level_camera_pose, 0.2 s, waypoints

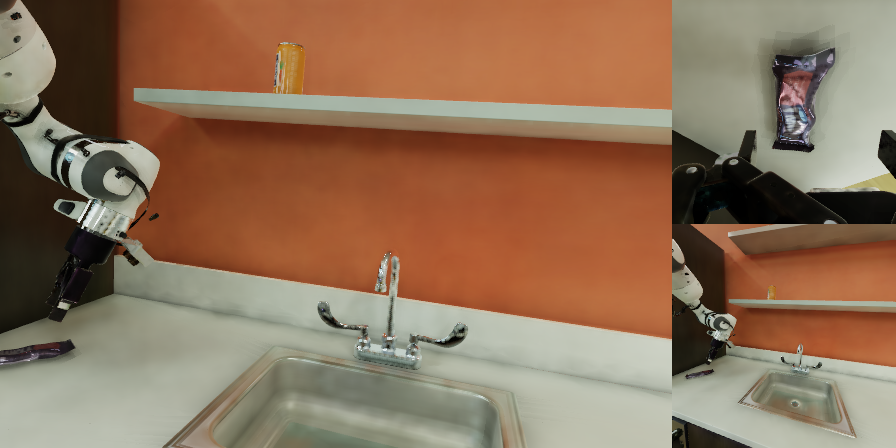R -500 319 786, -37 89 -26, 57 -1 -82, 84. Camera 402, 1 15 99, 100 -7 0
R375580447463589474557499418084

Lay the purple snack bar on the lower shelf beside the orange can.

R372583445463589474556500417084
